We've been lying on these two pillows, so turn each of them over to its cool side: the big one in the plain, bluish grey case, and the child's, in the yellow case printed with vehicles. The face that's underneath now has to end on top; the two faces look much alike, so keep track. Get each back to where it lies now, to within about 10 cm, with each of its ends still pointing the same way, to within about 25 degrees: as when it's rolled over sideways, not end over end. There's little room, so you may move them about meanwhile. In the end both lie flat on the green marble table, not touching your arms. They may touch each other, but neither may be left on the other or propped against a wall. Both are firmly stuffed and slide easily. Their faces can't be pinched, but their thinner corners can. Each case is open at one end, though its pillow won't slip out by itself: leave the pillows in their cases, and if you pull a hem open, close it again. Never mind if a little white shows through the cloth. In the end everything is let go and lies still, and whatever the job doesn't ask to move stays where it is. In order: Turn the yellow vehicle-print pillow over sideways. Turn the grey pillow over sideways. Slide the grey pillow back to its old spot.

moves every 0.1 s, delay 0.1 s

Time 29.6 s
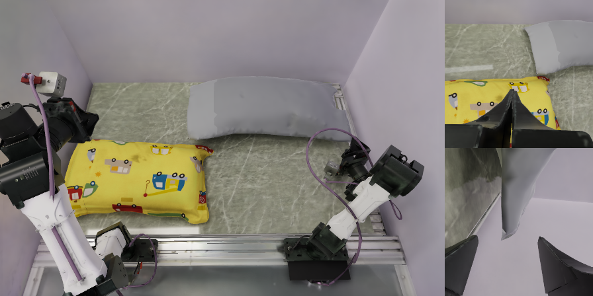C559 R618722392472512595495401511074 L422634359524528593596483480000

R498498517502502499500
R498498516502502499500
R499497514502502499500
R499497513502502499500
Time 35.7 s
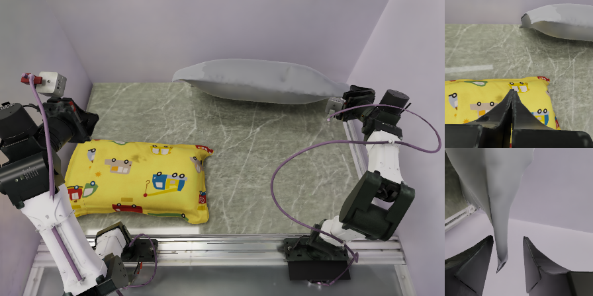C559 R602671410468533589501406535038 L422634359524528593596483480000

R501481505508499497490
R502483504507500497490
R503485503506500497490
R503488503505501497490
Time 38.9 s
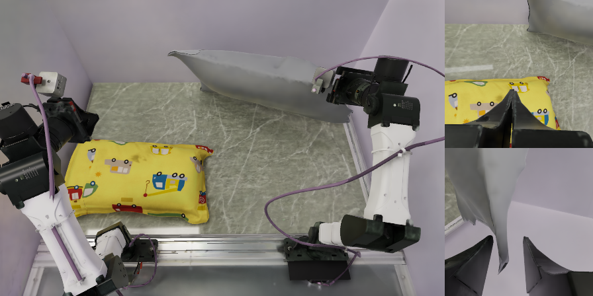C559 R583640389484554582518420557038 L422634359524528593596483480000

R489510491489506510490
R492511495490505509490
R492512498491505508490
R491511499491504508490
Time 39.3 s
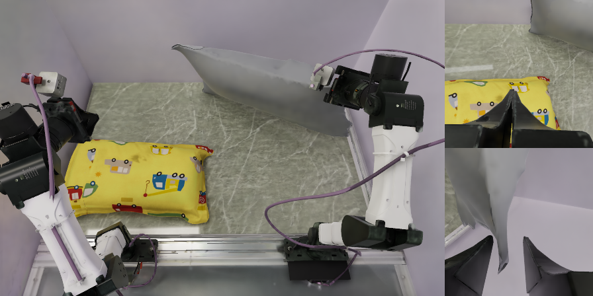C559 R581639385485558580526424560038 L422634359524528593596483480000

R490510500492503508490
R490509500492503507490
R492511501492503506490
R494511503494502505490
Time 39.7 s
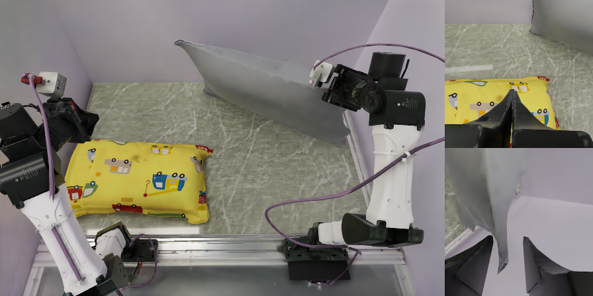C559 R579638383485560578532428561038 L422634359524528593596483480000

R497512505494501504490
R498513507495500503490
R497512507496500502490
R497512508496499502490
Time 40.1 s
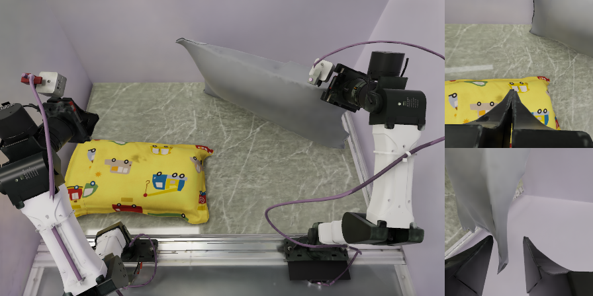C559 R578638382485561578534429562038 L422634359524528593596483480000

R497512508496499502490
R498512508496499502490
R498511507496499501490
R498509506497499500490
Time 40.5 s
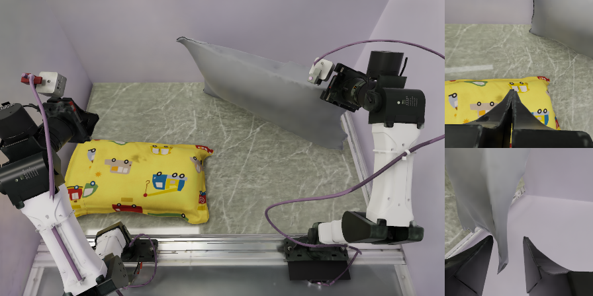C559 R578639383485562577536431562038 L422634359524528593596483480000

R498507502498498500490
R498506499
R498505498
R499505498
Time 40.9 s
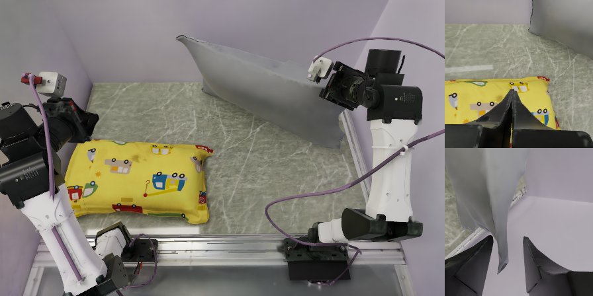C559 R578640385485562577536431563038 L422634359524528593596483480000

R499505498
R498505498
R499505497
R499504497
R499503496
R499503496
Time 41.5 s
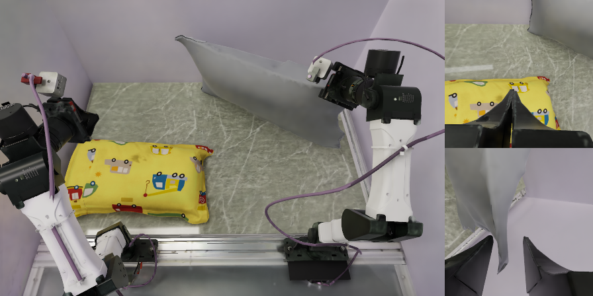C559 R578640385484561577536431563038 L422634359524528593596483480000

R500503496
R500503496
R503507495
R507511494498501502490
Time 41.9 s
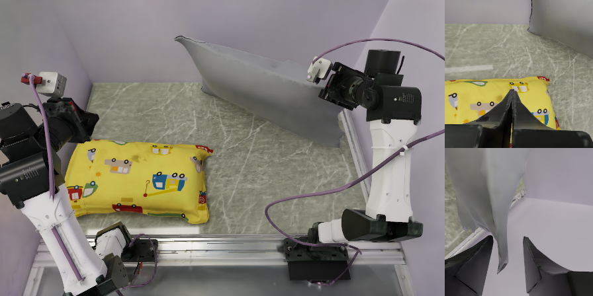C559 R578640385483561577535430563038 L422634359524528593596483480000

R509515493499501503490
R511514495501501504490
R511511498503500504490
R510507500505499503490
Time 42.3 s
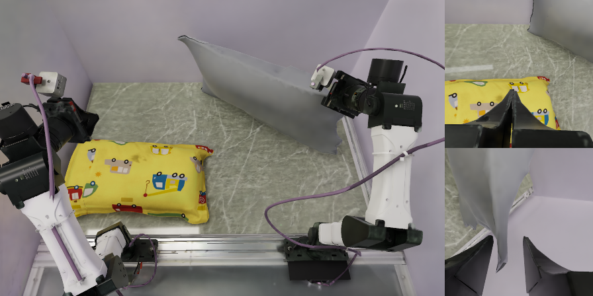C559 R580647381482563575539434565038 L422634359524528593596483480000

R510504502505499503490
R510503502506499503490
R511501501507500503490
R513500500507500504490
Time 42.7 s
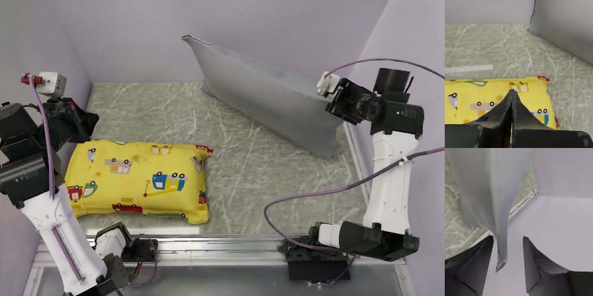C559 R584652380479562575542436565038 L422634359524528593596483480000

R514495500508500504490
R514492500508500505490
R512491502507502504490
R510492505506503503514
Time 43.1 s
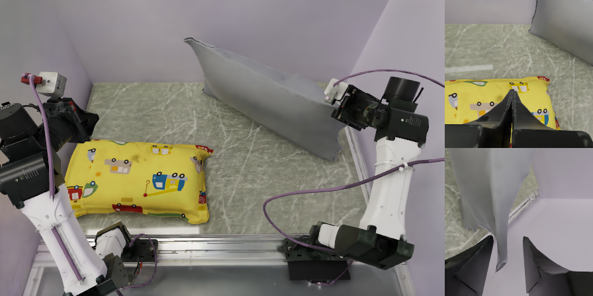C559 R587653377475559577542435564038 L422634359524528593596483480000

R509493508505503502507
R509494509505504502515
R508499507502504502505
R508507506499504503505
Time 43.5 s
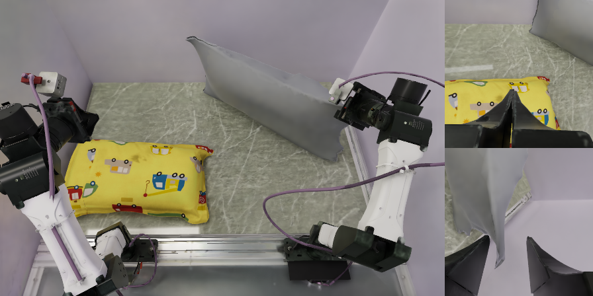C559 R588650379475554581540430559051 L422634359524528593596483480000

R509512505497504504500
R509514505496504504500
R509515505496504504500
R509516506496504504500
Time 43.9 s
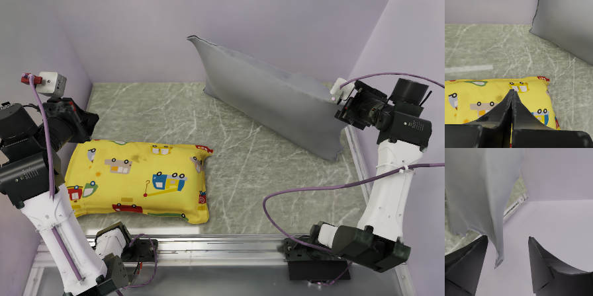C559 R589650380475553581540429558051 L422634359524528593596483480000

R509516505495504504500
R508514504495504504500
R507512503495504504460
R507512503495505504460
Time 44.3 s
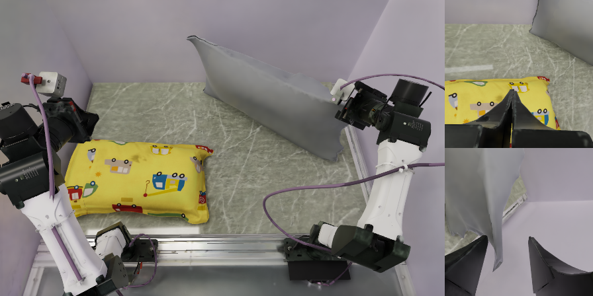C559 R589652381474553581540430559041 L422634359524528593596483480000

R507510503496505504460
R507510503496505504462
R506510503496505504462
R506509502496505503462
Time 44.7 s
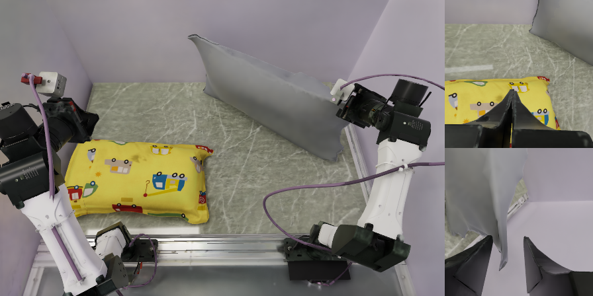C559 R589652381474553581540430559039 L422634359524528593596483480000

R506509502496504503490
R505509501496504502490
R504508500497503502490
R503506499497502501490
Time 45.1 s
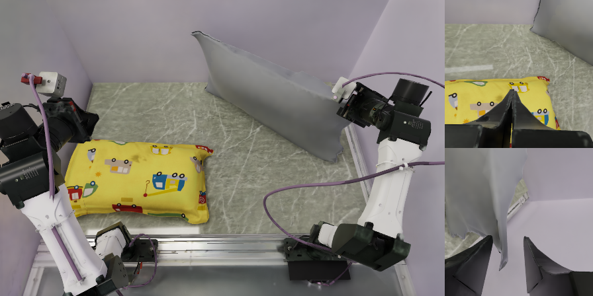C559 R590652382475552582544431558039 L422634359524528593596483480000

R501506498
R501506498
R501506498
R501506498
R501506498
R501506498
R501506498
R501506498
R501506498
R493496492497501499490
R485486486496501498490
R478476478494503500490
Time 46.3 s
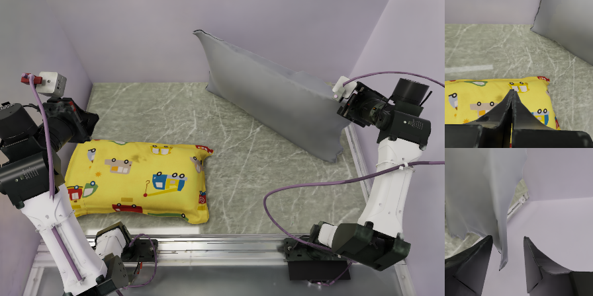C559 R590652382475552581544431558039 L422634359524528593596483480000

R475470470492505501490
R470468461492506505490
R468465457494507507490
R471471455495509509490
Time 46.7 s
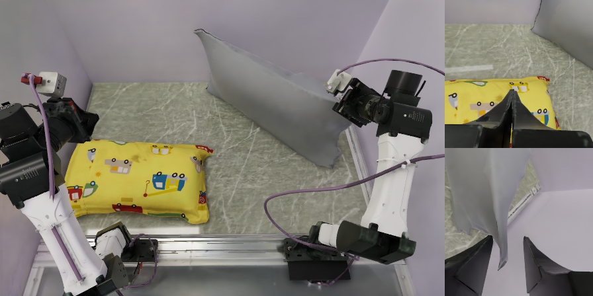C559 R585648376481563575552441562038 L422634359524528593596483480000

R473476454496511510490
R477481456497512511490
R478482457498512512490
R481483460500511513490
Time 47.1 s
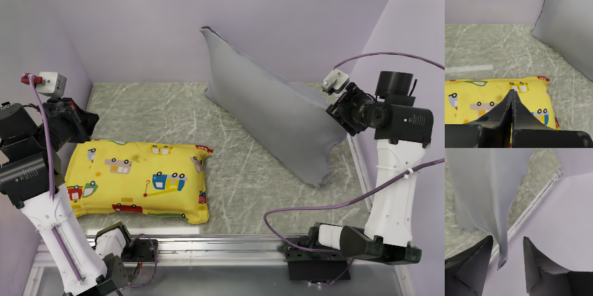C559 R579649366485570570566455560038 L422634359524528593596483480000

R483484463501511513490
R484485466502511513490
R485486469502511513490
R486489471502511513490
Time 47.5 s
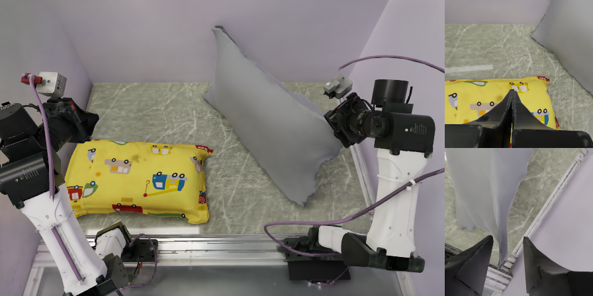C559 R575651356485575565579470553038 L422634359524528593596483480000

R487492474502511514490
R487493477503510514490
R488493481504508513490
R489491484505506511490
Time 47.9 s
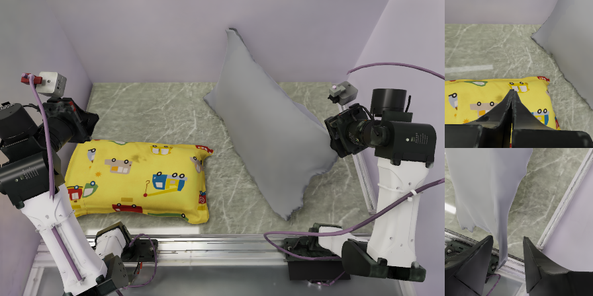C559 R573654349484577561589484543038 L422634359524528593596483480000

R491488490507503508490
R491487492507502507490
R492487494508501506490
R492488493508501506490
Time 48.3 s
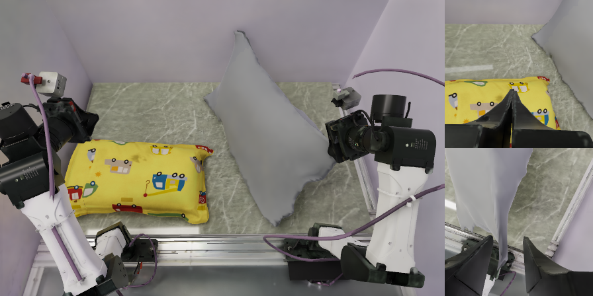C559 R572656346483579559593492537038 L422634359524528593596483480000

R492489493508501506490
R491489493508501506490
R492487495508500505490
R493485497509499503490
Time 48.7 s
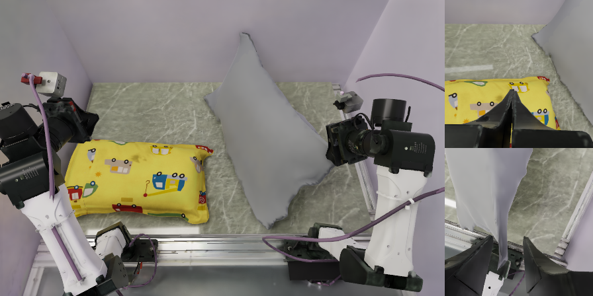C559 R571658344482579558594498533038 L422634359524528593596483480000

R494483499510498502490
R495483500510497501490
R495483500511497500490
R495483500511496500490
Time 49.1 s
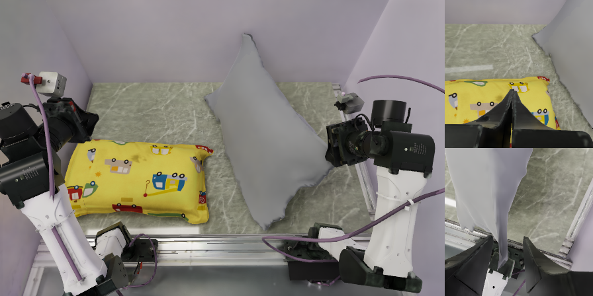C559 R571658344481579558595499532038 L422634359524528593596483480000

R495483501510496500490
R496485502509496500490
R497488505507497500490
R498490507506497499490
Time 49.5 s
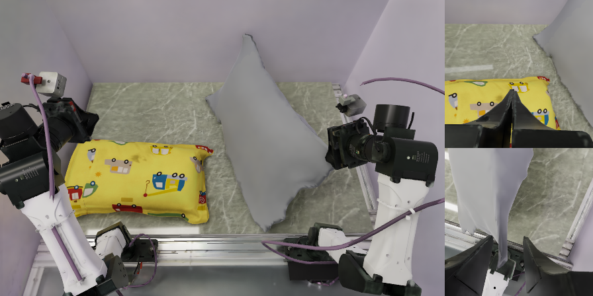C559 R570656343480576562595499533038 L422634359524528593596483480000

R499491506505498499490
R500494505504498499490
R501496504
R501499503
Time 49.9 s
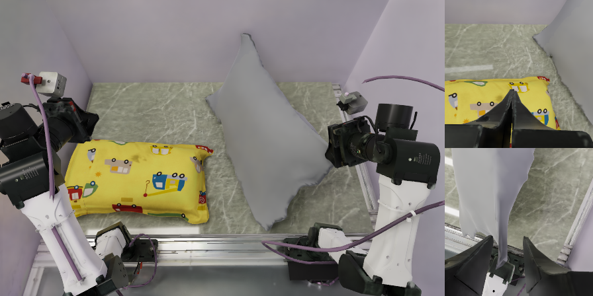C559 R569654344479574564594497535038 L422634359524528593596483480000

hold
hold
hold
R493507489499502502490
R486513478499504504490
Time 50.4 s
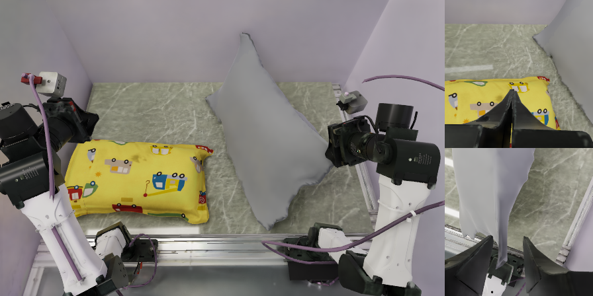C559 R569654344478573565594497535038 L422634359524528593596483480000

R486514478499505504490
R490522477494507508490
R496528482489510513490
R498531489485511516490
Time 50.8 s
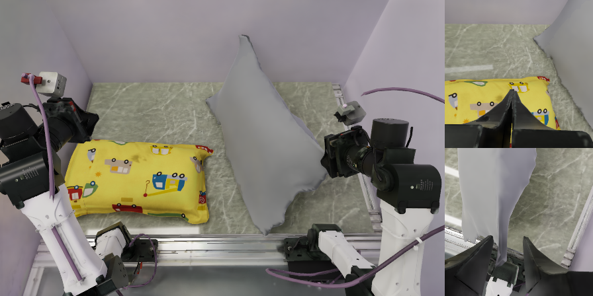C559 R565654338477568569594499533038 L422634359524528593596483480000

R498530492483511519490
R493527492483510519490
R489527490483510520490
R486534488484509520490
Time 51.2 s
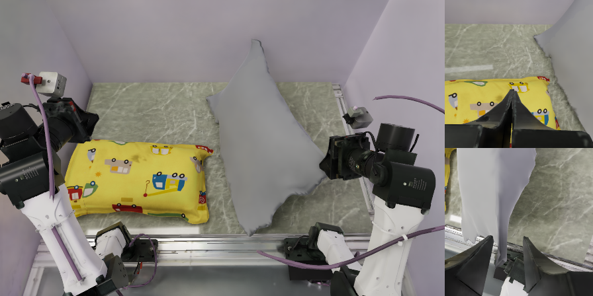C559 R565659338474570567596515522037 L422634359524528593596483480000

R484541485486510522490
R485548483489507522490
R487551483491504520490
R491547487494500518490
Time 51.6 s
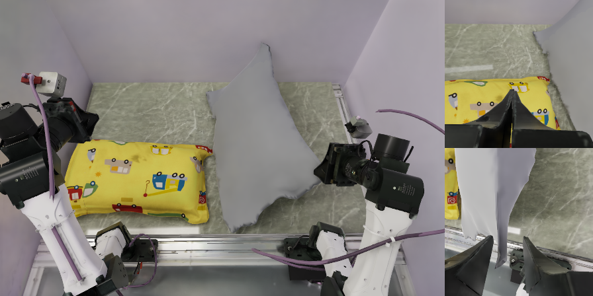C559 R564669335471568567595530511037 L422634359524528593596483480000

R494543491496497515490
R496538493499494513490
R495535493500492511490
R494533493500491511490
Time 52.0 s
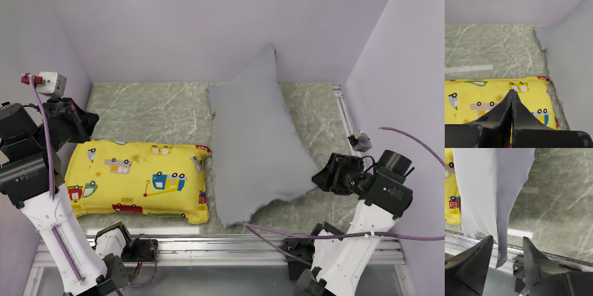C559 R567680336467563570592537511037 L422634359524528593596483480000

R492532493500490512490
R492533494501489513490
R492535495500489515490
R492538497502487515490
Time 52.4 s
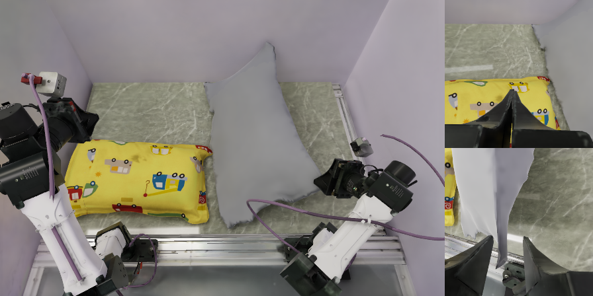C559 R570686337462559571591539516038 L422634359524528593596483480000

R492537500504486515490
R492539503506484515490
R493537506507483515490
R492534506506484515490
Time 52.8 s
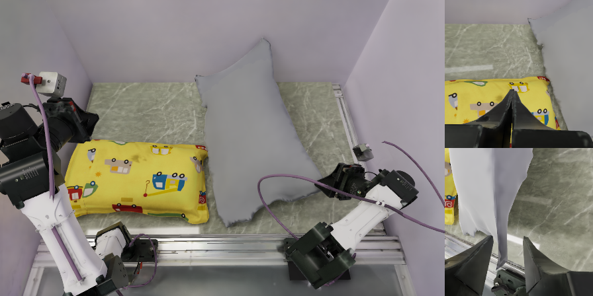C559 R574695341450551570584547527038 L422634359524528593596483480000

R491532505504486515490
R490529502502487514490
R489526500501489513490
R490524496498490514490
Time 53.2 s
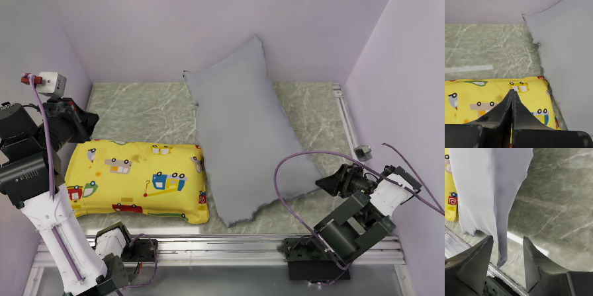C559 R577703345438542566575556535038 L422634359524528593596483480000

R490524494496491514490
R492521488492492514490
R495517483488494514490
R499512481485494513490
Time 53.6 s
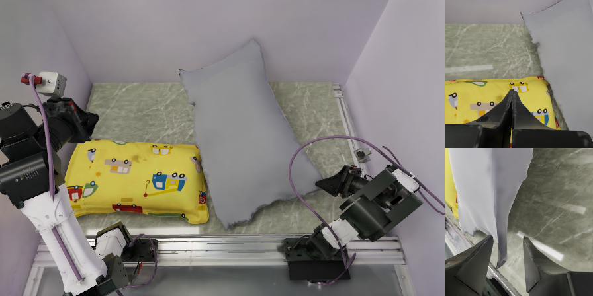C559 R578710347430536562566566536038 L422634359524528593596483480000

R503509480483493514490
R499504481485494511490
R494499481488494509490
R488495482491495507532
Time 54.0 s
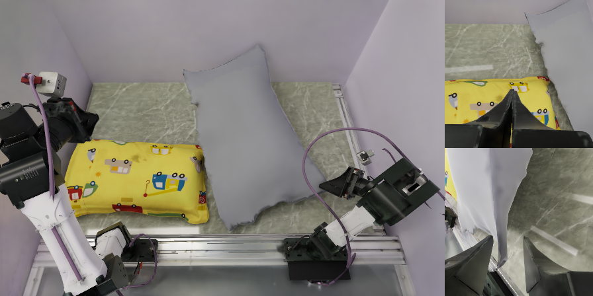C559 R582713346427536558560574531038 L422634359524528593596483480000

R487494483493495506532
R487494483493496506531
R483490484492498510500
R483489485491499511500
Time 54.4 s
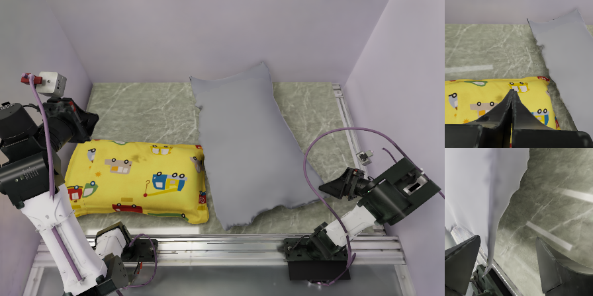C559 R583715345427539556563570533069 L422634359524528593596483480000

R483489486492499511500
R484489488492500511500
R491484492493505510500
R501479496494510509500
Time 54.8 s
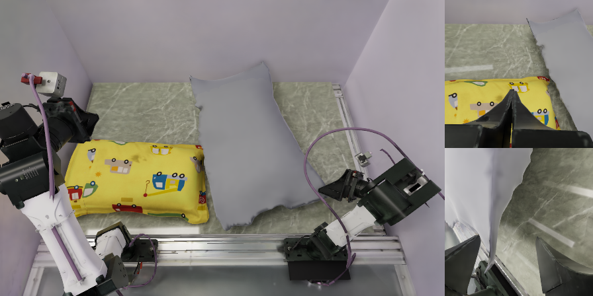C559 R582715343425539553561573532069 L422634359524528593596483480000

R510476499495514506500
R514474502495516505500
R517473505496517504500
R519472507496517504500
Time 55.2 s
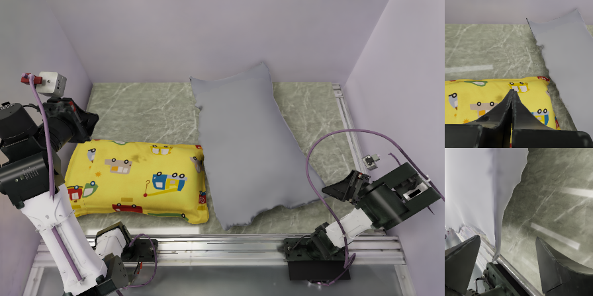C559 R586711342432541561565573522069 L422634359524528593596483480000

R514476507497514505500
R507481506498510506500
R501485506499506507500
R500486506500505506500
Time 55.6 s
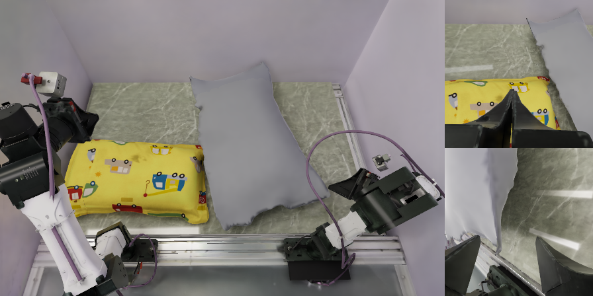C559 R590709342438543566567573515069 L422634359524528593596483480000

R500486506500504506500
R500486506500504506500
R500488506501504505500
R500491505501503503500
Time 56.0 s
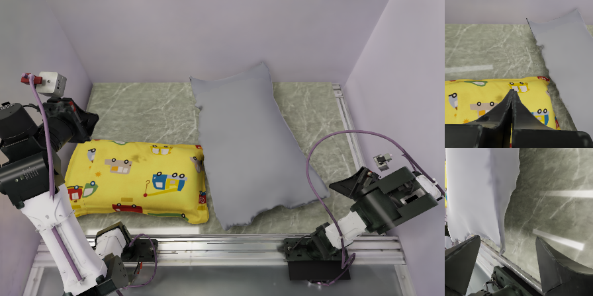C559 R590706343438542567565575513069 L422634359524528593596483480000

R499495503
R500497501
hold
hold
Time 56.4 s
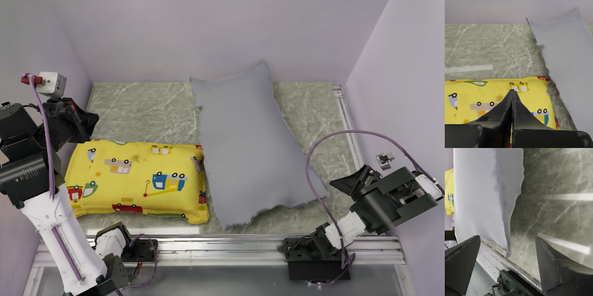C559 R590705344439540568563577512069 L422634359524528593596483480000

hold
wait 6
R498490503499499497500 L505510511497504502500
R495478507498499494500 L510519521494507503500
R493468509496500493500 L512527530492509504500
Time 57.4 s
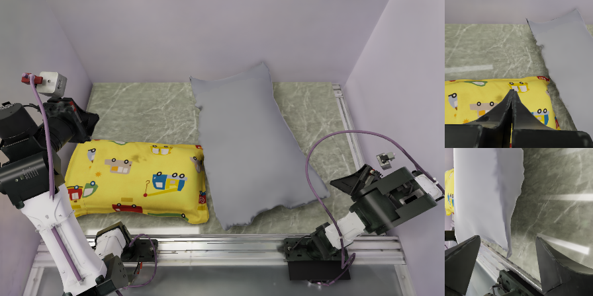C559 R590703344440541569566574512069 L424634360528529591596483476000

R485465508495500493496 L510534537490508506500
R481466505493501496500 L508535539491506508500
R478471503491502499500 L510532537492506509500
R476475501489501499488 L511530535494506510500
